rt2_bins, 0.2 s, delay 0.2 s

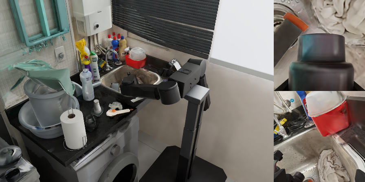R 342 -287 90, 97 -25 -5, -25 -89 -39, 70. L 549 -159 -97, 27 -41 -87, -60 -78 18, 54. Camera -546 1276 1097, 49 -67 -56, -81 -59 0

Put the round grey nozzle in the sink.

0 128 128 128 128 128 128 75 128 130 110 129 128 129 221
